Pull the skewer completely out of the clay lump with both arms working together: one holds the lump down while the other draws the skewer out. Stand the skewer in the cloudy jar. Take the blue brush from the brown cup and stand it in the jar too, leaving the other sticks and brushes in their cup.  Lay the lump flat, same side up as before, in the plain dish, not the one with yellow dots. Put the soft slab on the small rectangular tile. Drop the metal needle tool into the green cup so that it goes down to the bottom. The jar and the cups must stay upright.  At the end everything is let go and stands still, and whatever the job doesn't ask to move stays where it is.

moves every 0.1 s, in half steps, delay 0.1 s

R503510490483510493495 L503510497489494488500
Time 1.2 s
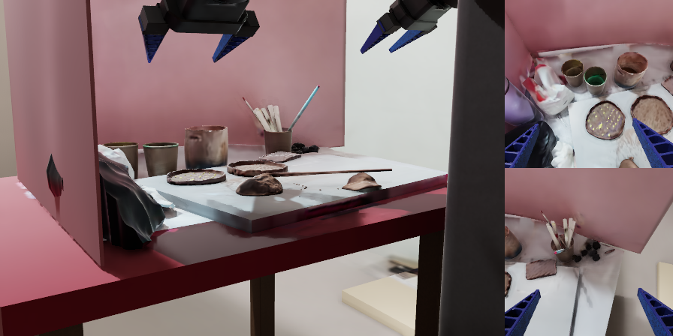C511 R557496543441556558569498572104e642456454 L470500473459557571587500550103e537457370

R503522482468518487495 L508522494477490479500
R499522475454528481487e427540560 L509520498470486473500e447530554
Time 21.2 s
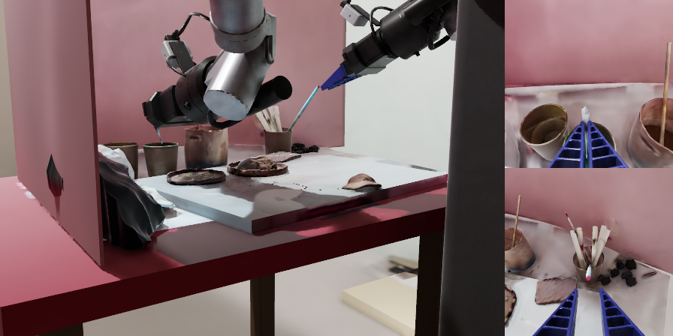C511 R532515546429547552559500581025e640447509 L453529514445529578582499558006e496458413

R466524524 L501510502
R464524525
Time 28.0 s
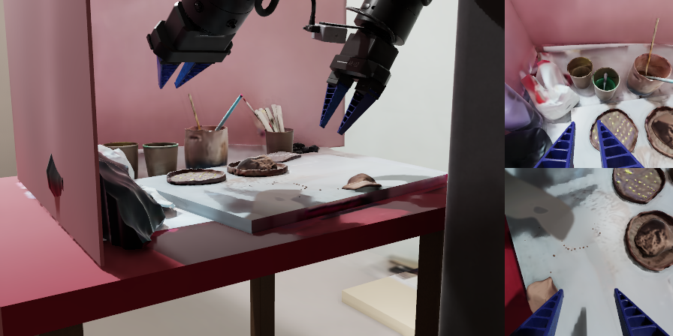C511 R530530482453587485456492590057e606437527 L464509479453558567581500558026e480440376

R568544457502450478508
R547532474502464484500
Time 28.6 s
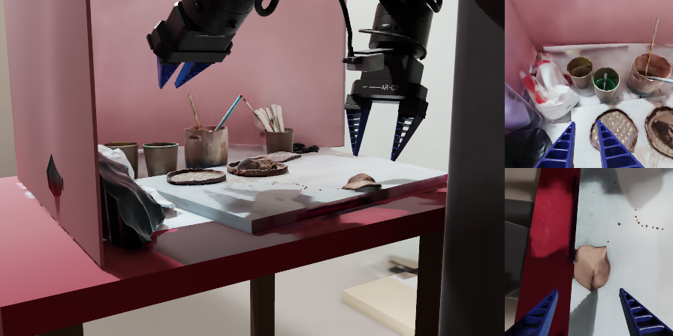C511 R543538473474593473428500570066e599434528 L464509479453558567581500558026e480440376

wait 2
R488510497500492500500
R479522494500484500500
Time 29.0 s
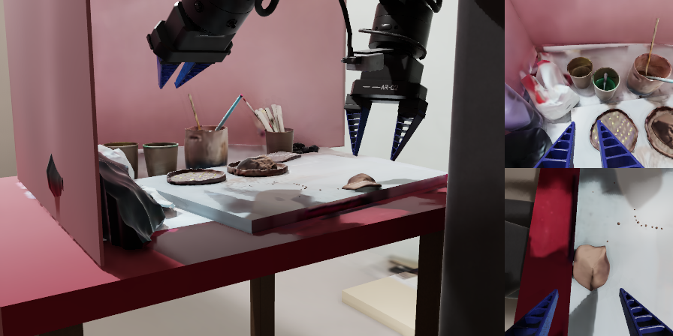C511 R543538474474593473428500570066e599434528 L464509479453558567581500558026e480440376

R477536492500490500500
R484546491e494538469
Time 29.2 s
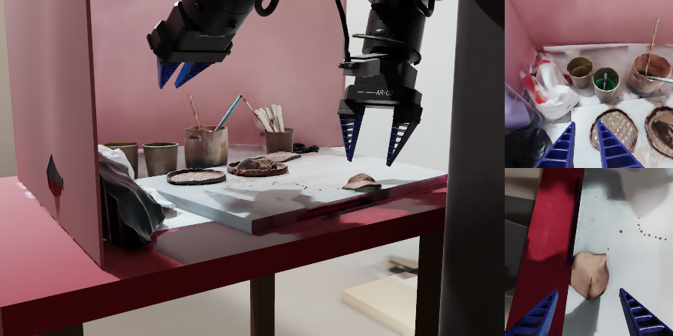C511 R540541473476593472424500565066e595435526 L464509479453558567581500558026e480440376

R493540490e506538471
R496526493
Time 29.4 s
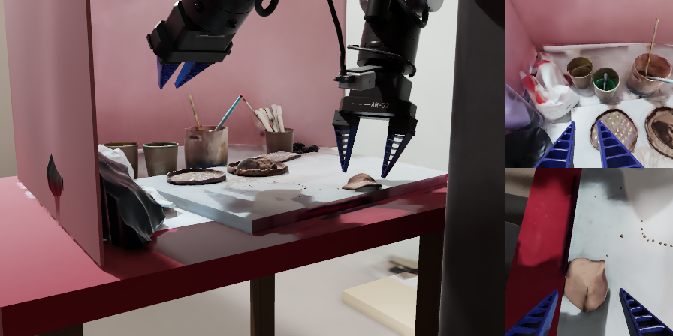C511 R539544472476593472423499564066e594438524 L464509479453558567581500558026e480440376

R497512497500502500494
R499504498500500500494
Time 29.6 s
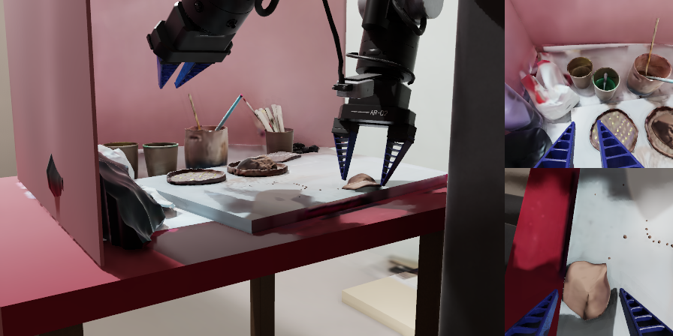C511 R539548471476593472424500565065e595440522 L464509479453558567581500558026e480440376

R498500499500500500488
R498500499500500500488
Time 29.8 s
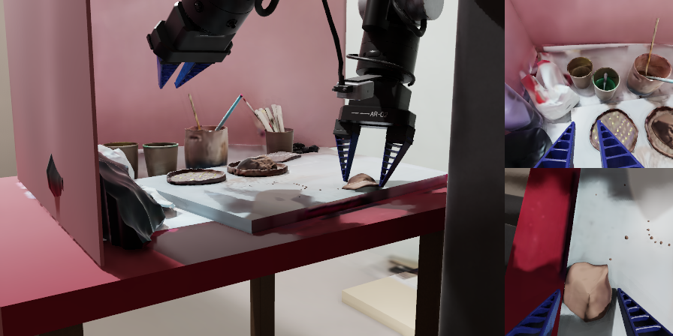C511 R539548471476593472424500565061e595441521 L464509479453558567581500558026e480440376

R498500499500500500488
R498500499500500500488
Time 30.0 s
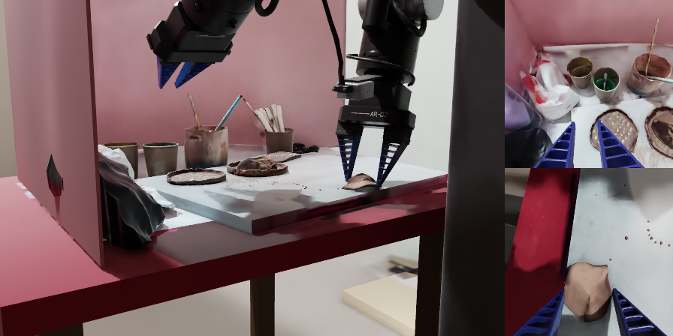C511 R538548471476593472424500565050e595441521 L464509479453558567581500558026e480440376

R498500499500500500488
R500500500500500500488
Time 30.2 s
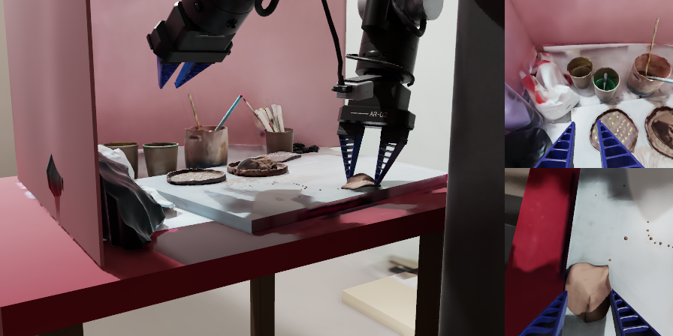C511 R538548471476593472424500565044e594441521 L464509479453558567581500558026e480440376

R500500500500500500488
R500500500500500500494
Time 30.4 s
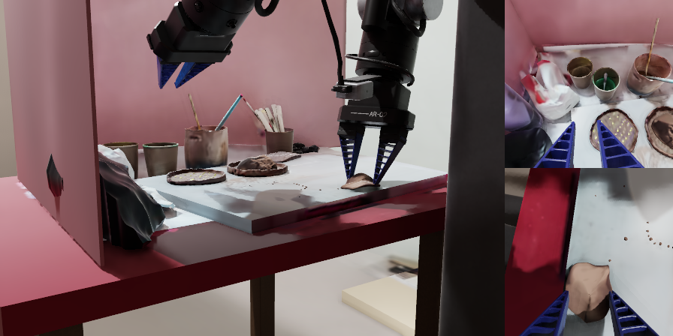C511 R538548471476593472424500565042e594441521 L464509479453558567581500558026e480440376

R500500500500500500494
R499470502500500500494
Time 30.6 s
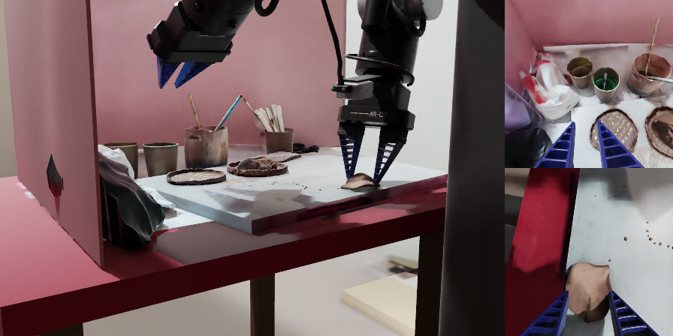C511 R538548471476593472424500565042e594441521 L464509479453558567581500558026e480440376

R499442502500500500504
R484442527499518502500
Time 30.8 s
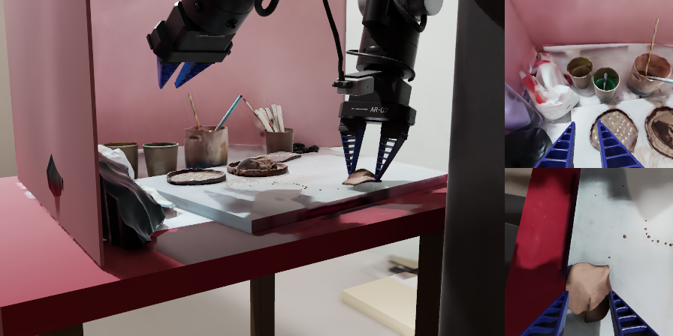C511 R539544471476593472424500565042e595439523 L464509479453558567581500558026e480440376

R475456551499536502500e535492516
R464478581499552502500e541504508
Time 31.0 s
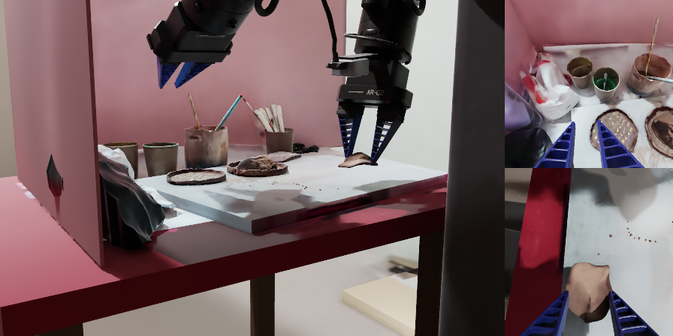C511 R538540473475593473428501569042e596437525 L464509479453558567581500558026e480440376

R460492590498562501500
R457500606502566501500
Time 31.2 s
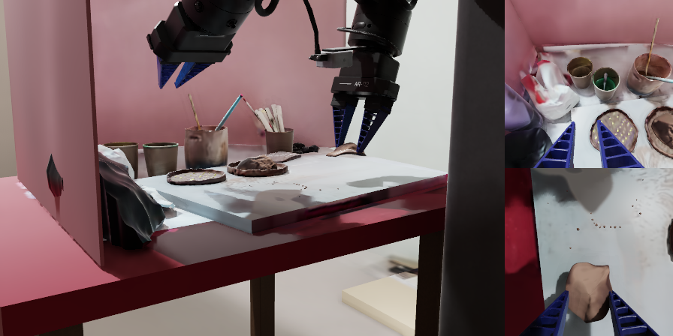C511 R533537483469593479446501584042e601437526 L464509479453558567581500558026e480440376

R459500607502566501500
R458498604500566500500
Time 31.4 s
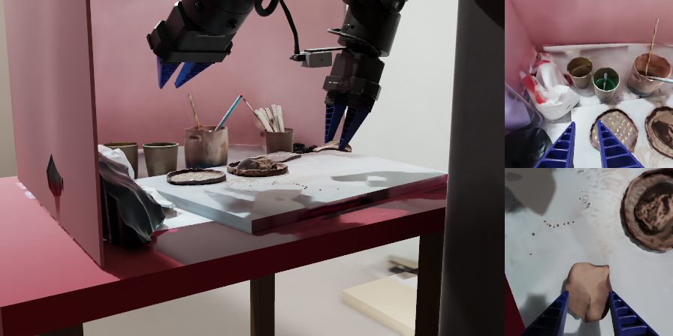C511 R529537494465593488468500595042e602438526 L464509479453558567581500558026e480440376

R459500607500566500500
R457498606502566501500e487520480
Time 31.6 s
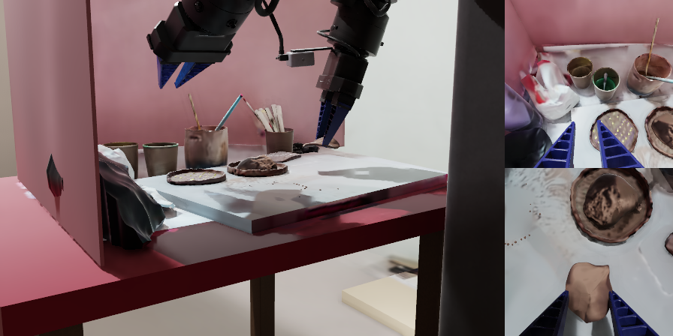C511 R524537505463593496492501600042e602439525 L464509479453558567581500558026e480440376

R462500606502566501500e478522475
R460500603500566500500
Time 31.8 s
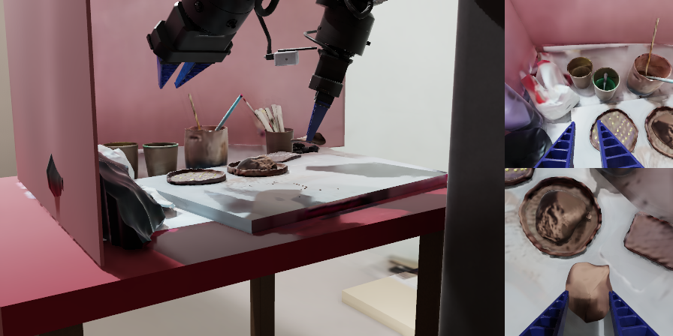C511 R520537516463593506516500599042e600441523 L464509479453558567581500558026e480440376

R461500607501566498500
R464502598502560501500
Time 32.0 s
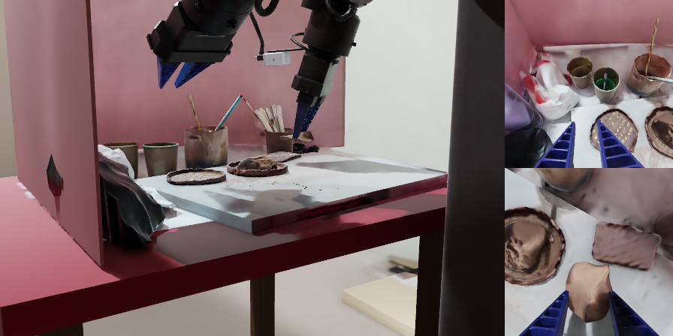C511 R516537526466593514539500592042e596442521 L464509479453558567581500558026e480440376

R469508587502556501500
R485526554500532500500
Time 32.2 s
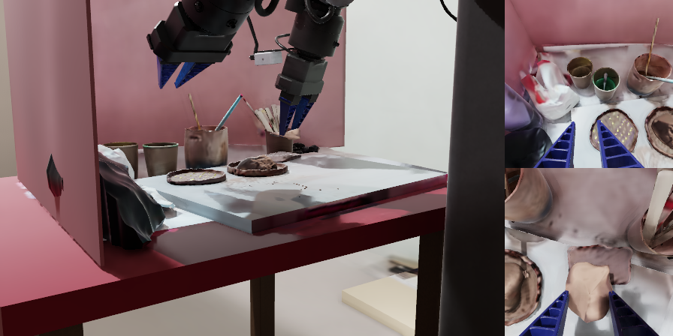C511 R512537535469593521558500582042e590442518 L464509479453558567581500558026e480440376

R491538524500508500500
R504530507
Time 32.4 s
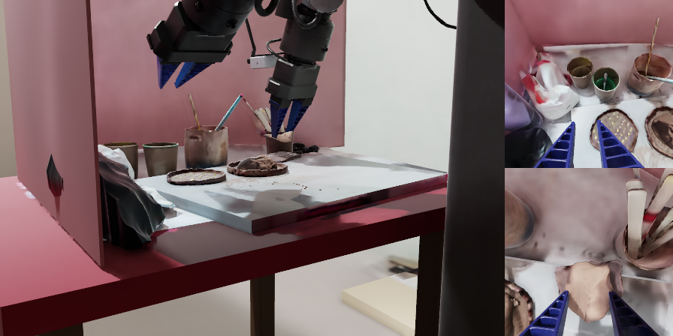C511 R510540540471593524564501577042e585442516 L464509479453558567581500558026e480440376

R503510503
hold
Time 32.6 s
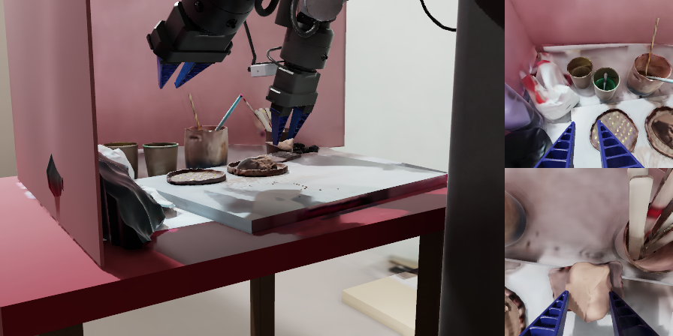C511 R511542540472593524565500576042e584443514 L464509479453558567581500558026e480440376

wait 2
R500508500
R498518499
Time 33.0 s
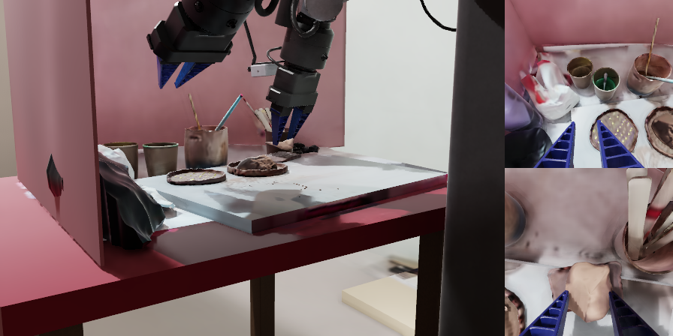C511 R511543540471593524565500576042e584443514 L464509479453558567581500558026e480440376

R499518498
R500514500
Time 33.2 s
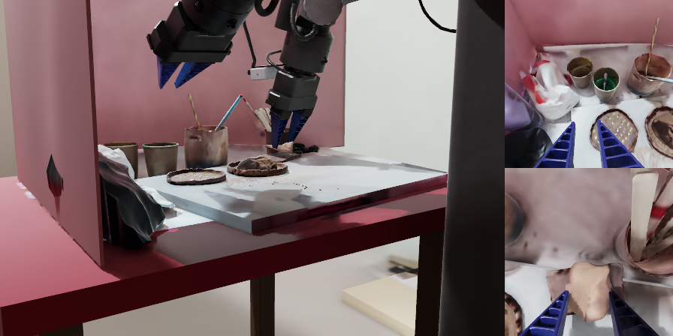C511 R511545540471593524564500576042e583443513 L464509479453558567581500558026e480440376

R500508500
hold
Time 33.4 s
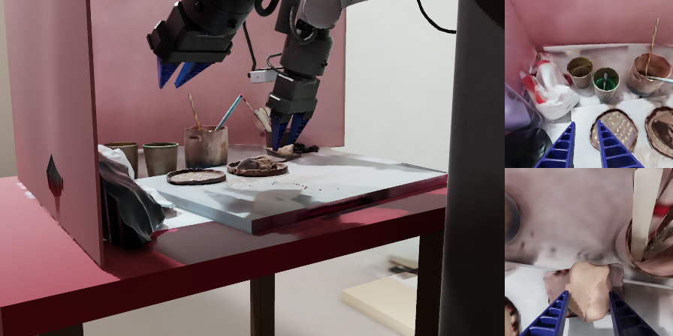C511 R511546540471593524565500576042e582443512 L464509479453558567581500558026e480440376

hold
hold
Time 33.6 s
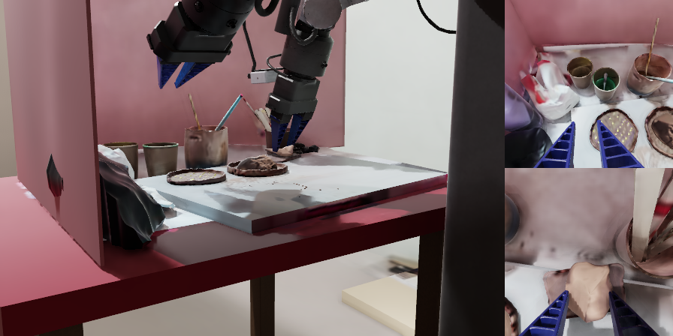C511 R511546540472593524565500576042e582443512 L464509479453558567581500558026e480440376

hold
R500500500500500500520
R500500500500500500520
